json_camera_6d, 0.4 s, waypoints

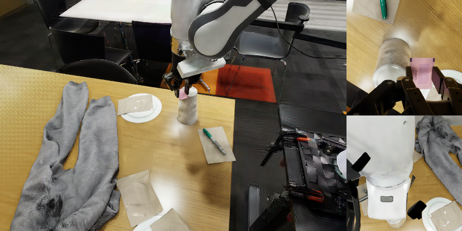R 30 -80 723, -2 67 74, -90 31 -30, 34. Camera 646, -1 -69 -73
{"arm": {"position": [0.030, -0.080, 0.723], "rotation": [0.434, 0.670, -0.602, -0.901, 0.310, -0.303], "gripper": 0.034}}

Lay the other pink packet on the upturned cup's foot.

{"arm": {"position": [0.057, -0.117, 0.744], "rotation": [0.290, 0.690, -0.663, -0.957, 0.217, -0.193], "gripper": 0.024}}
